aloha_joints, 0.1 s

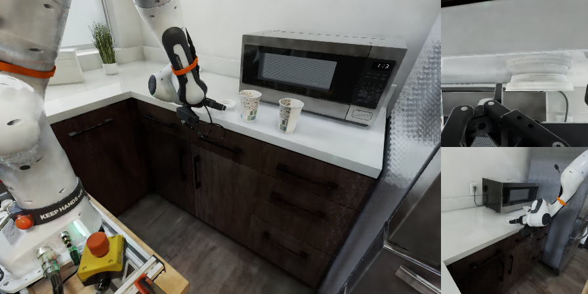R joints -16 29 26 -122 -147 140 149, 691 75 22, 88 -15 -45, 17 99 0, 87. Camera -44 -509 405, 66 51 -55, 62 -78 2
[-0.278, 0.499, 0.448, -2.133, -2.574, 2.450, 2.609, 0.99]

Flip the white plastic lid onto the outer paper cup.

[-0.275, 0.498, 0.452, -2.140, -2.573, 2.430, 2.607, 1.00]
